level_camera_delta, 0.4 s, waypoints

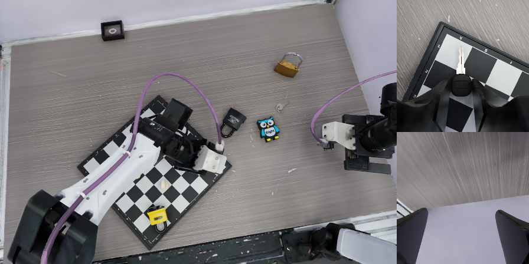R 437 661 133, 7 100 -1, 10 1 99, 86. L 14 714 103, 69 67 -26, -33 -2 -94, 26. Camera 755, 0 96 27, 100 0 0

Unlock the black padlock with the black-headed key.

R497500502501499500501 L500500500500500500474
